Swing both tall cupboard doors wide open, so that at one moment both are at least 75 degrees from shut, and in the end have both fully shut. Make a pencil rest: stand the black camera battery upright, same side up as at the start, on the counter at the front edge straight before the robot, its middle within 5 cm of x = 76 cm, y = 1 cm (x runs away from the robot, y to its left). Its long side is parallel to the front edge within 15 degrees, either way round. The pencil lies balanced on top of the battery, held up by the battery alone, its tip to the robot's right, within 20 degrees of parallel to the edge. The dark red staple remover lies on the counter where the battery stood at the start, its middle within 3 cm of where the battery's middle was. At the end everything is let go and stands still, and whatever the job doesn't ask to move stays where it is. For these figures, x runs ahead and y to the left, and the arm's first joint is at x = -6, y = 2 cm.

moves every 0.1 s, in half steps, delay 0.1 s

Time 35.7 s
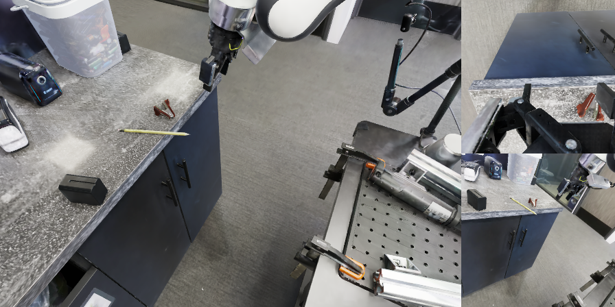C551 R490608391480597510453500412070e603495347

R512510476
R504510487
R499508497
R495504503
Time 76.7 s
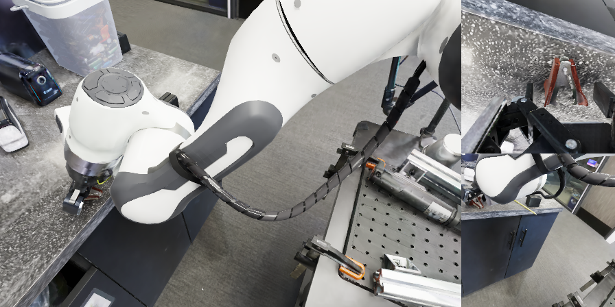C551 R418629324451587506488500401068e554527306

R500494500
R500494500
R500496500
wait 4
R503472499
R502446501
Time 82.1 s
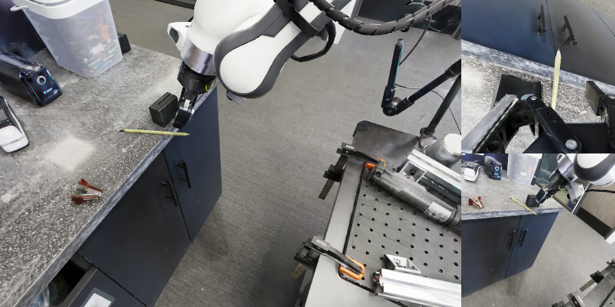C551 R467618369463593503491499400051e582495333

R489542503500500500514
R485548502502498501511
R480556504
R475556507
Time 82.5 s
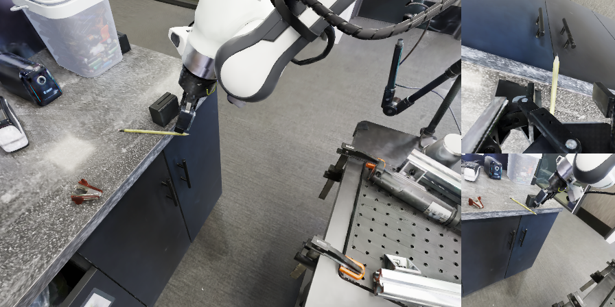C551 R468621367463593502491499400063e581497333

R471552512
R470546516
R469540518
R474536517
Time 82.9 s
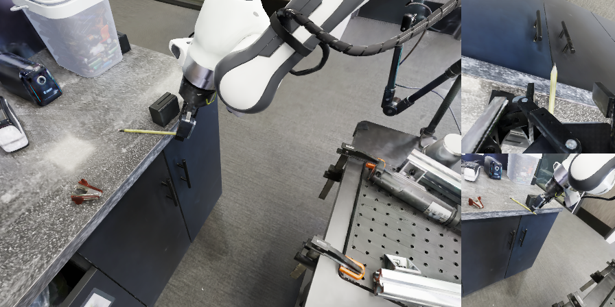C551 R467627367463593502491498400063e579500334

R476536518
R476536516
R478536516
R478530516
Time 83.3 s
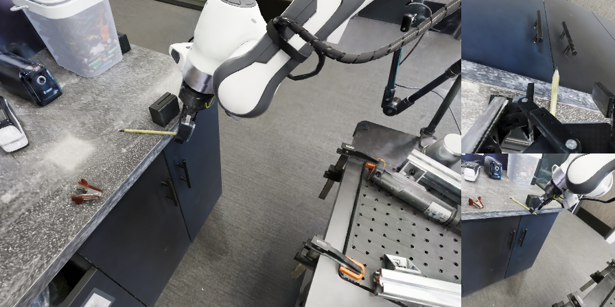C551 R467629367463593502491498400063e578502334

R479524514
R479520514
R479518514
R481518515
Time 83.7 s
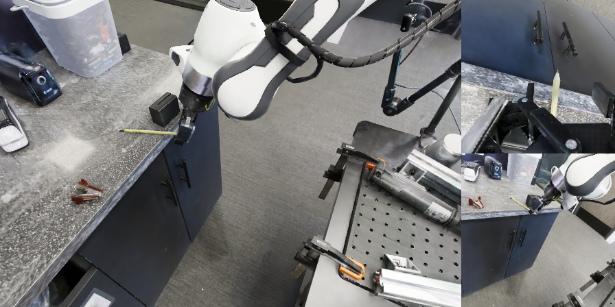C551 R467630367463593501491498400063e577503334

R481518515
R481518513
R486512510
R491506508
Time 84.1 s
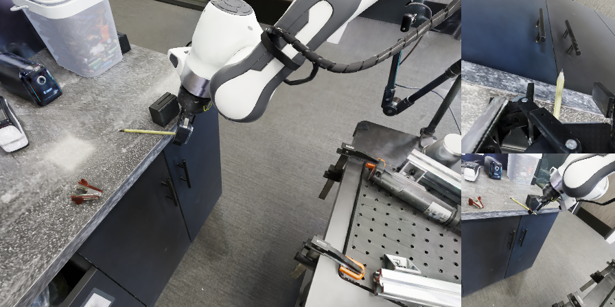C551 R465632368463593502492499400063e576505334

R496500505
R501496503
R502496501
R504496499
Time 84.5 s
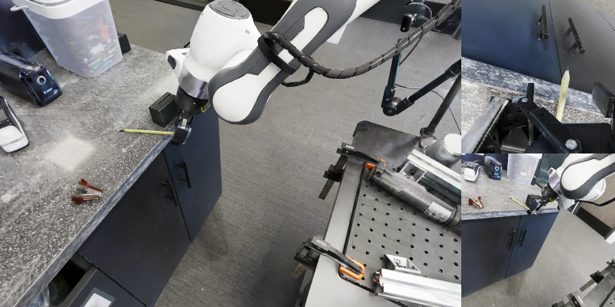C551 R464632369462592503492500400063e576507335

R505498497
R505498497
R505498497
R505498497
R505498497
R505498497
R505498497499502497460
R505498497499502497460
R505498497499502497460
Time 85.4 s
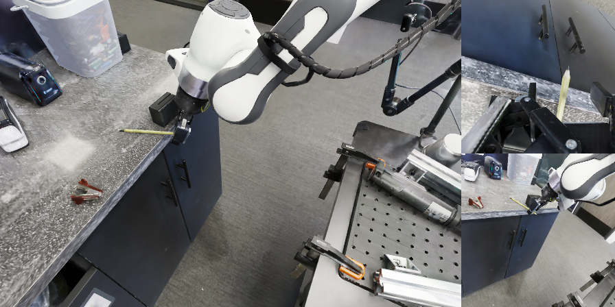C551 R464632369462592503492500400050e576507335

R505498497499500497460
R505498497499500497460
R505498497499500497469
R505496497499500497478
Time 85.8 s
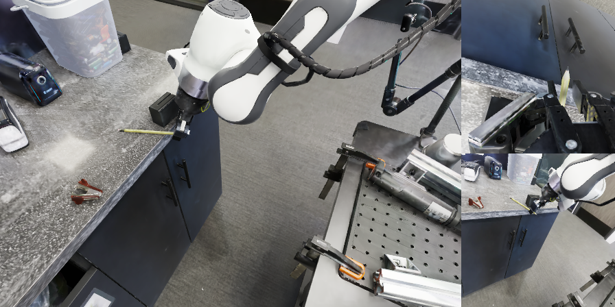C551 R464632369463593503492500400009e576507335

R503496499500500500488
R503496499500500500493
R501498498500500500493
R501500498500500500493
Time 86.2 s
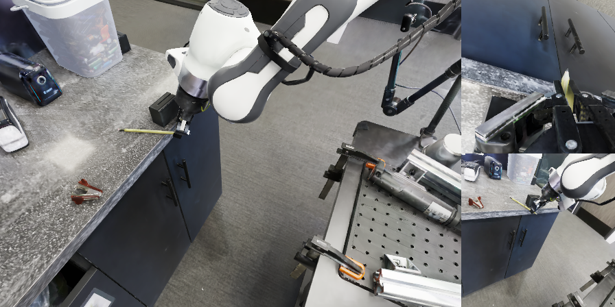C551 R464632369463593503492500400007e576506334

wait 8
R500472500
R500442500
R500406500
R503380497
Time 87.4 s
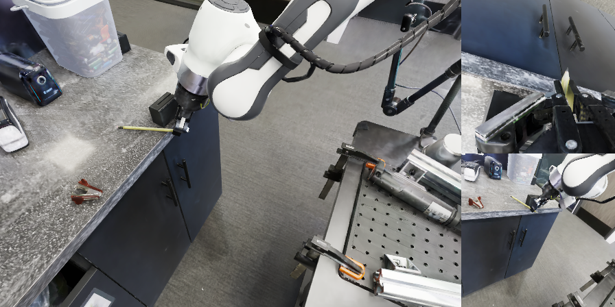C551 R463624370462593504492501400007e578502334

R506386506500484500493
R509404518502470501493
R509442530503456503493
R506476540505446504493
